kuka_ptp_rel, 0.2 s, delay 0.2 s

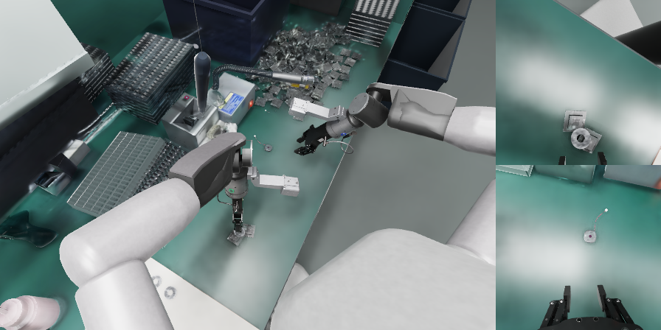R joints 63 83 -86 -100 62 35 21, 433 -329 98, 39 31 -86, 62 -78 0, 34. L joints -96 -4 124 -72 -38 29 -69, 349 -39 76, -20 14 -97, -79 56 24, 43. Camera 123 88 879, 39 -27 -88, -57 -82 0

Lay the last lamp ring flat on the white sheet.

R: GRIP(34.5)
L: PTP_REL {A1 1.19, A2 -1.47, A3 1.40, A4 1.58, A5 1.79, A6 -3.75, A7 -0.76}
L: GRIP(43.4)
